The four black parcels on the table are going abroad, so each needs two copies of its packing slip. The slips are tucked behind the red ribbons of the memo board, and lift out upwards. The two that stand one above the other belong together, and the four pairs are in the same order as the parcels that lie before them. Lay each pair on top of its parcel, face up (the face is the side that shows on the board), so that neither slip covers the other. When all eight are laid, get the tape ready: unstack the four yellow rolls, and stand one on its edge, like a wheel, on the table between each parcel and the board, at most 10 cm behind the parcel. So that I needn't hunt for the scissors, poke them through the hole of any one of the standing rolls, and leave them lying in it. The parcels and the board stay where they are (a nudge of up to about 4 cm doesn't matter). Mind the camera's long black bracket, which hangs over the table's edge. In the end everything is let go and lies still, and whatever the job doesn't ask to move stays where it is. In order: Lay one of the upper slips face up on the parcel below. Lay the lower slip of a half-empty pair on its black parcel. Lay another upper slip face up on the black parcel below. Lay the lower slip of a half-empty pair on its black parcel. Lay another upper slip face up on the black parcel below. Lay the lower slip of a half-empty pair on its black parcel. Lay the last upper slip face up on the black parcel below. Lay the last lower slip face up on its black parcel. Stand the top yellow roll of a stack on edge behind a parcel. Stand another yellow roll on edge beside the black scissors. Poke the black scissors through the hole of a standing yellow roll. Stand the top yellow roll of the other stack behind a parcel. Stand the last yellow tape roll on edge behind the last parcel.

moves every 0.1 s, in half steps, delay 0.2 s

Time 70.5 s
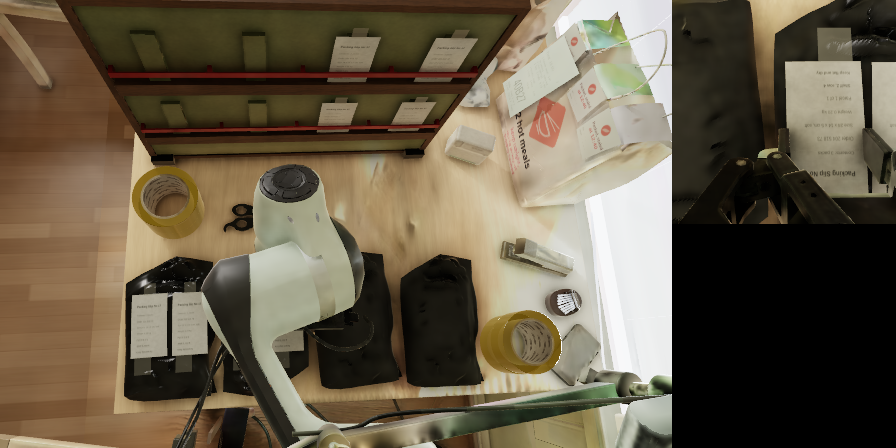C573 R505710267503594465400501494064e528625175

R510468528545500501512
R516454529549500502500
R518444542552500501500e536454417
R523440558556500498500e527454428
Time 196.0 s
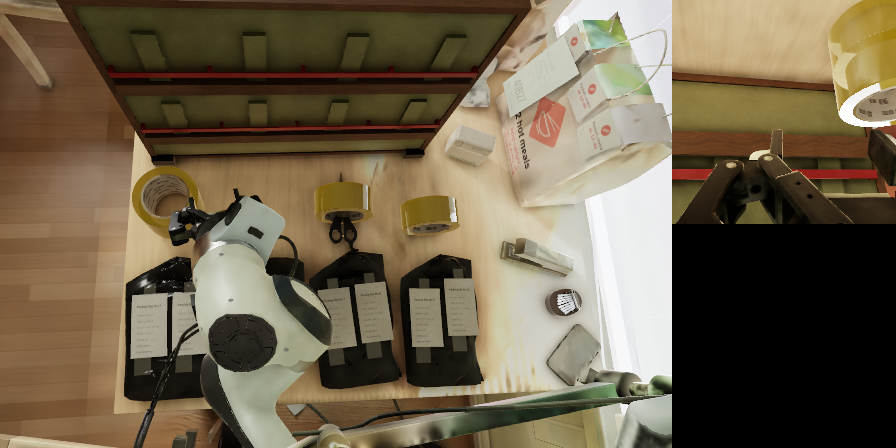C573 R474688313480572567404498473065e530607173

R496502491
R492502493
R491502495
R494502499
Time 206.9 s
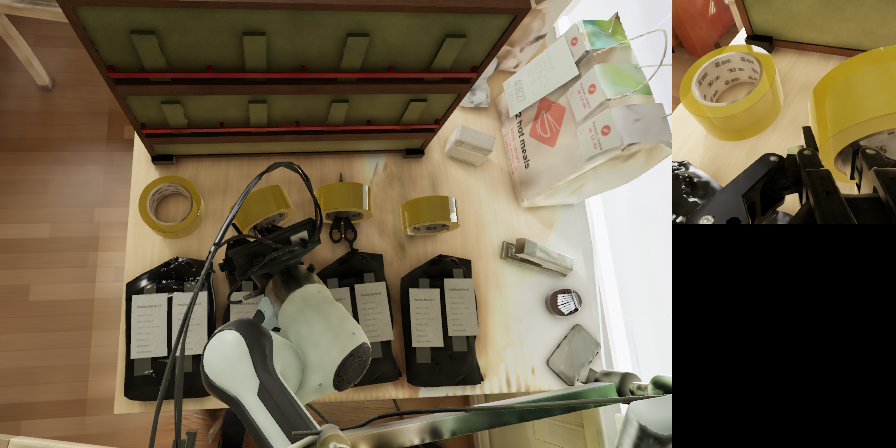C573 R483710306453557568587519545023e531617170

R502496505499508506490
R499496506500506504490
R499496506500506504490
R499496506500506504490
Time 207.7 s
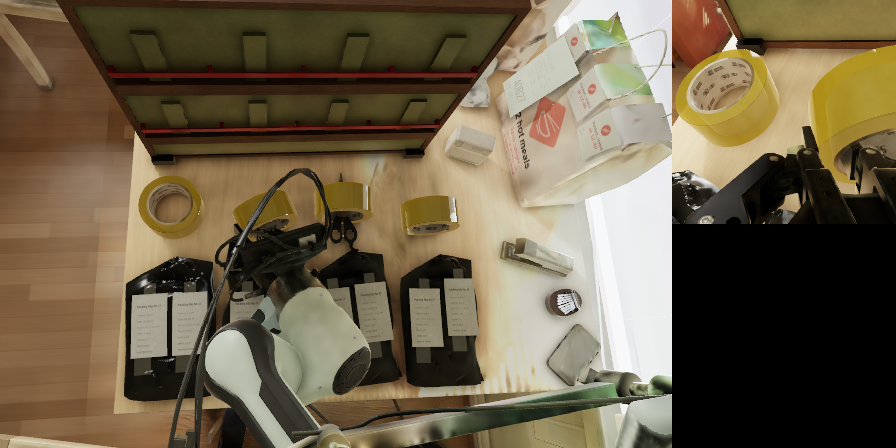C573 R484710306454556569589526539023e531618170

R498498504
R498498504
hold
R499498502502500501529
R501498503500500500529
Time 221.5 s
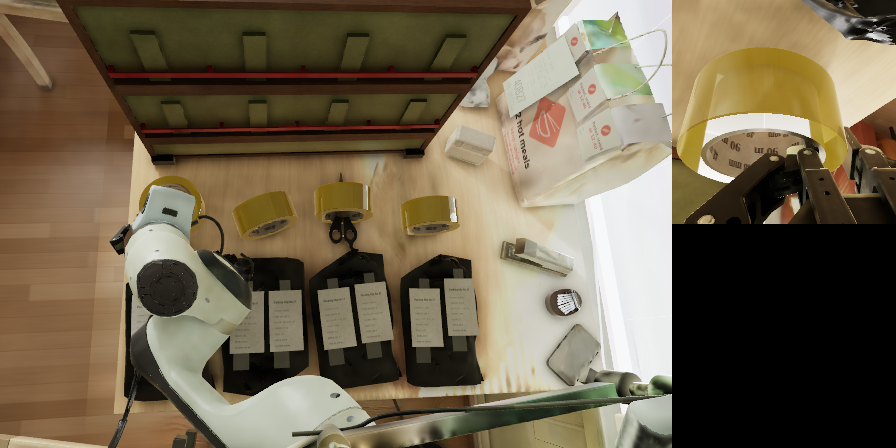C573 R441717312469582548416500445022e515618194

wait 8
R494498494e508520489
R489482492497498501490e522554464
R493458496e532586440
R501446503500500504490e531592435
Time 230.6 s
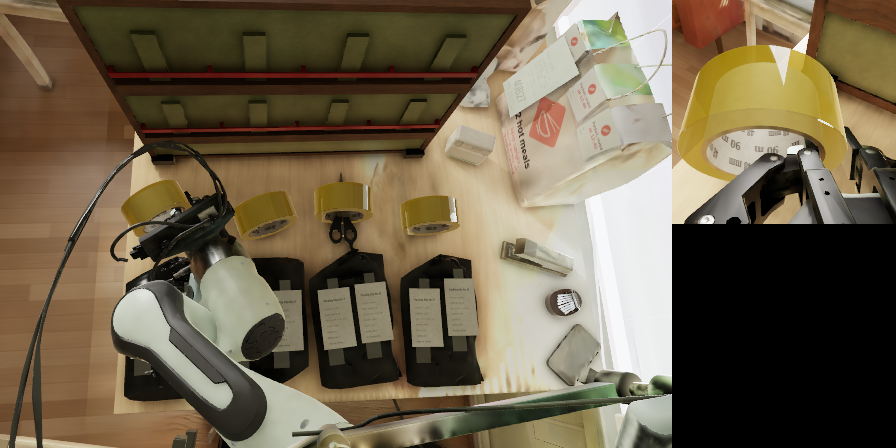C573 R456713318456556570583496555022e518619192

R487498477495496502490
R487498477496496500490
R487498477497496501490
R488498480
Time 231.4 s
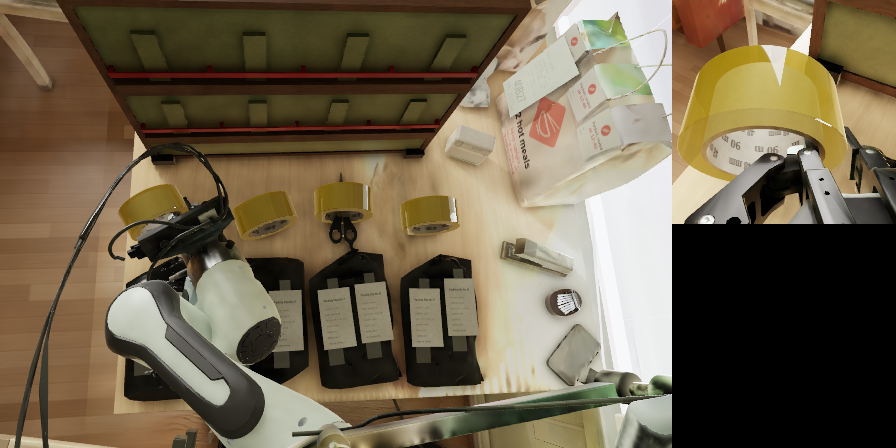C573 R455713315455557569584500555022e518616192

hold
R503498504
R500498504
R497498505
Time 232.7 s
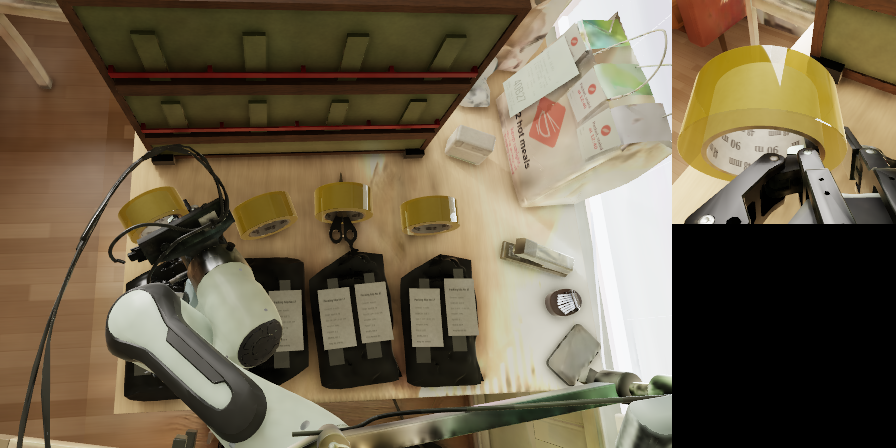C573 R455713314455557568583500555022e518616192

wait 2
R501502503500500500529
R499502502500500500529
R499500502500500500529
R499502502500500500521
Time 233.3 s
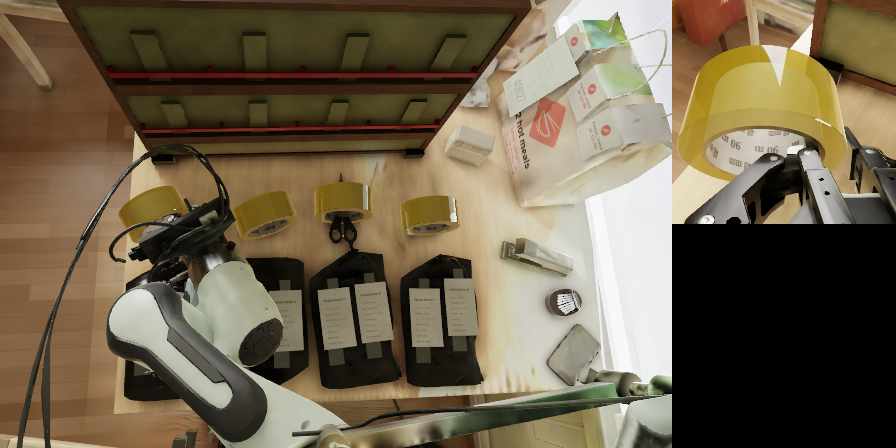C573 R455713315455557568583500555026e518616192

R500504500500500500509
R501506498
R499506497
R499506497
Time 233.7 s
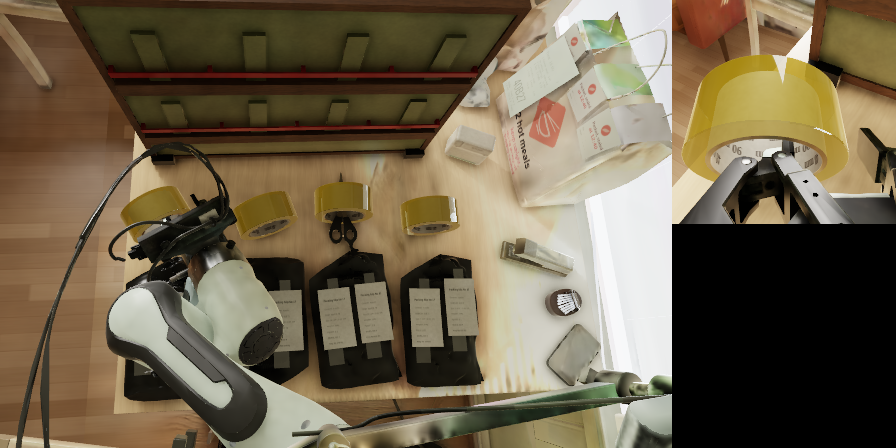C573 R455712315455557568583500555051e518616192

R499506497
R501506498
R501506498
R500504500
R509490484
R518476471
R530460453
R538444434
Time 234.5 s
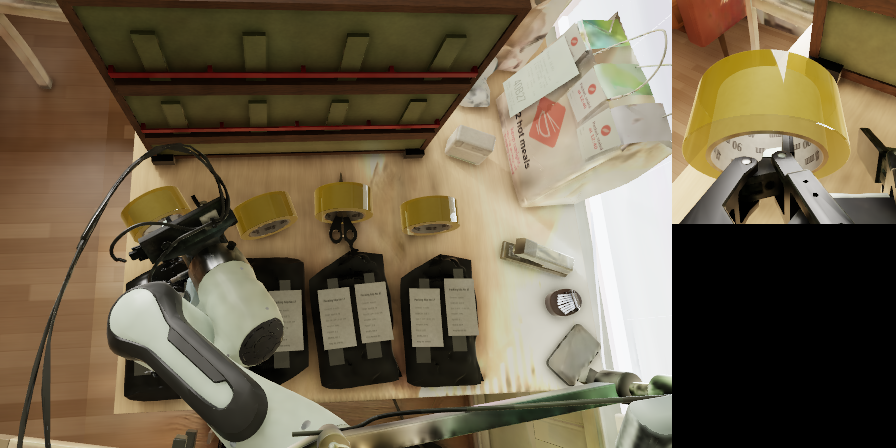C573 R456713314455557568584500555051e519615190

R532432420
R523428412
R509442428
R501458448
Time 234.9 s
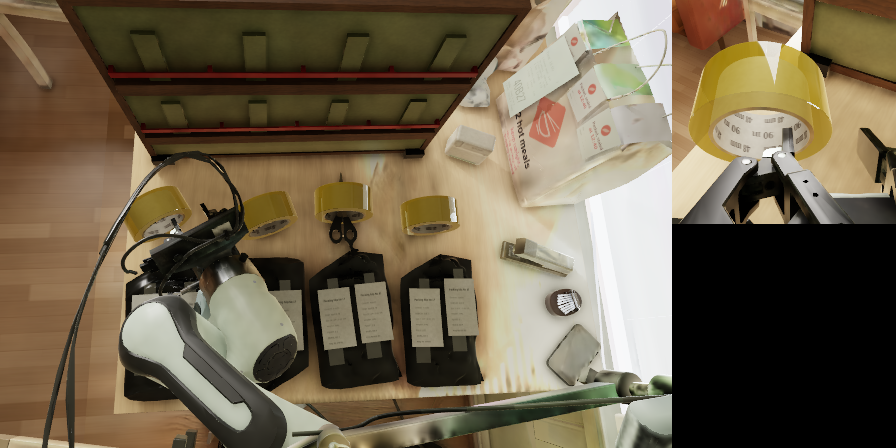C573 R461708308455556569584501554051e523613185

R498472470
R499478481
R500484487
R503488490
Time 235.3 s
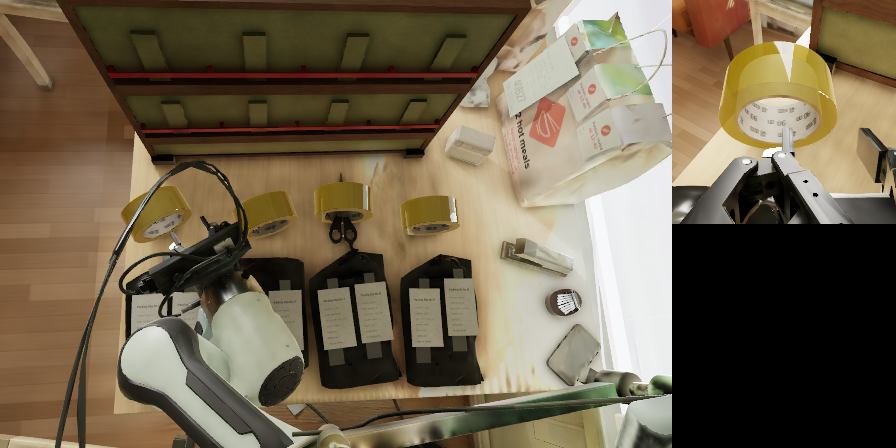C573 R461704303454556569583501555051e526608180

R506494494
R506500497
R505502498
R504506500
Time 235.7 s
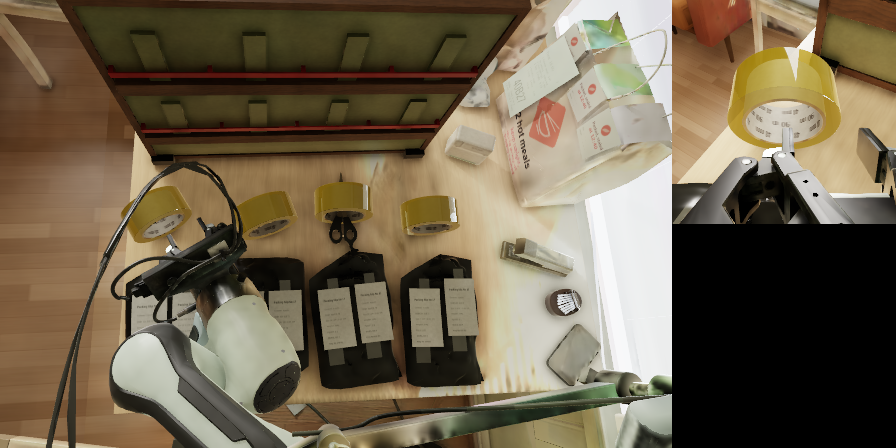C573 R461702301455557569583499556051e526605180

R502506501
R499504502
hold
R498500504
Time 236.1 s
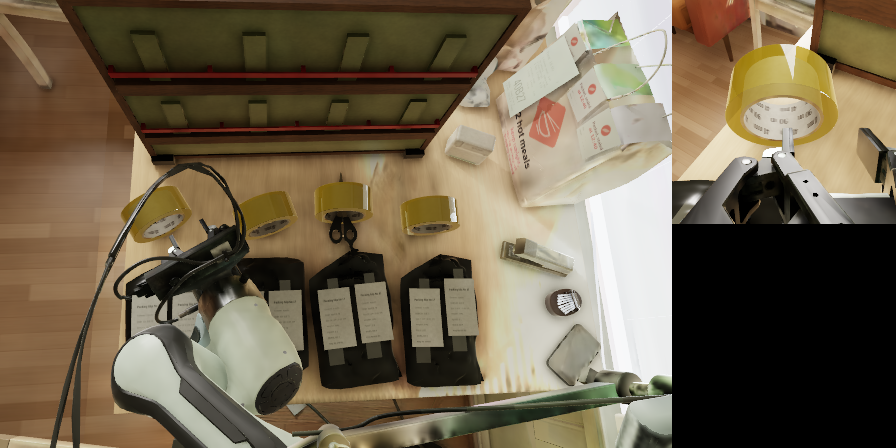C573 R462702301455557569584500555051e526605180

R498500504
R498500504
R498500504
R498500504
R498500504
R498500504
R498500504
R498500504
R498500504
R498500504
R498500504
R498500504500500500536
R498500504500500500536
R501500503500500500536
R501500503500500500525
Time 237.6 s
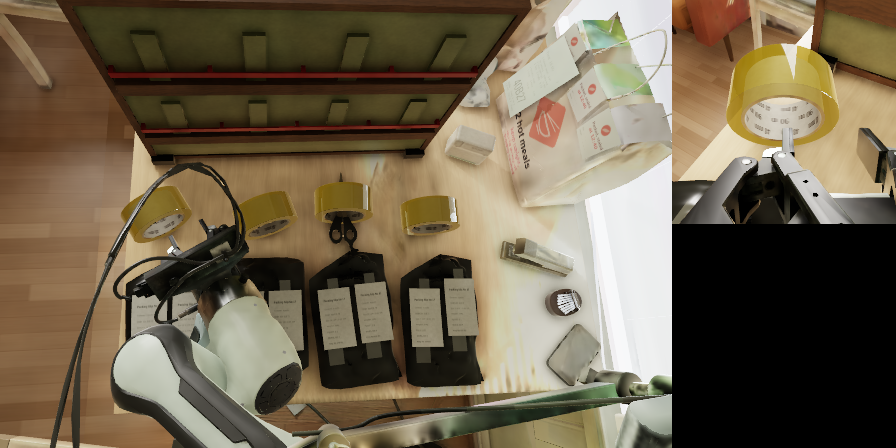C573 R461702301455557568583500555063e526605180

R501500503500500500513
R502500501
hold
hold
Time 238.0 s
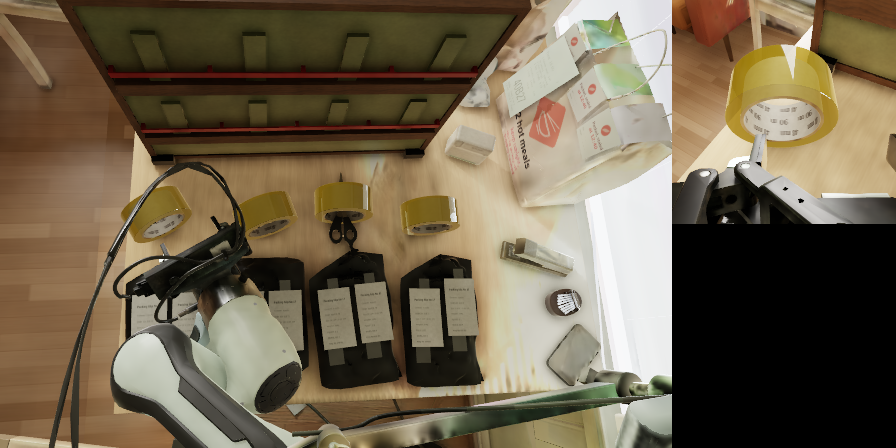C573 R461702301455557569583500555087e526605180

hold
hold
hold
hold
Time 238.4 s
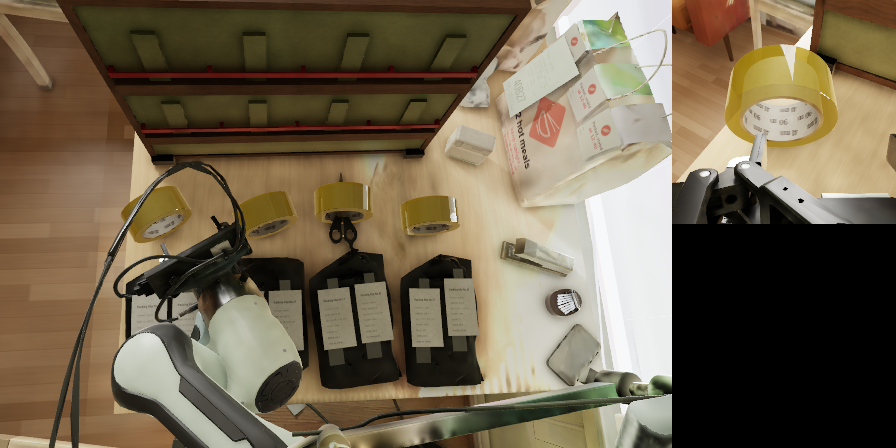C573 R461702301455557568583500555087e526605180

hold
hold
hold
hold
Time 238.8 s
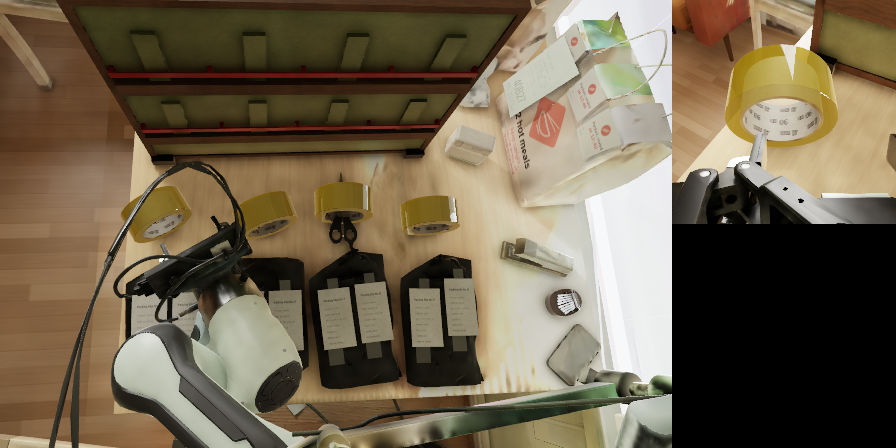C573 R461702301455557568583500555087e526605180

hold
hold
hold
hold
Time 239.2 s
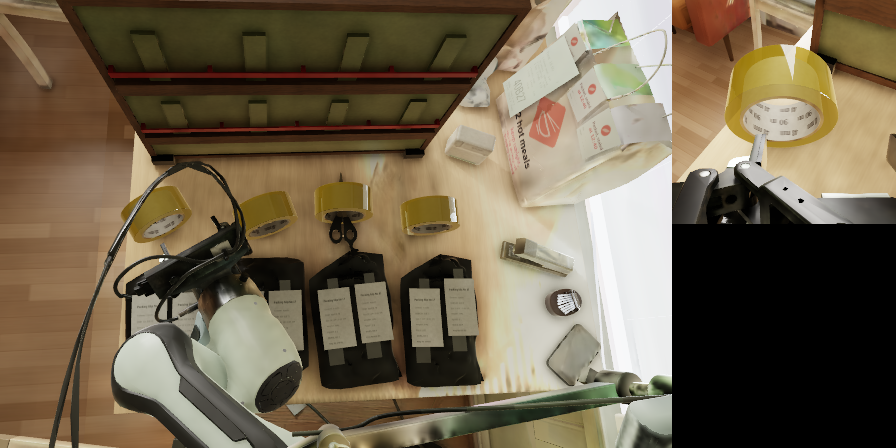C573 R461702301455557568583500555087e526605180

done
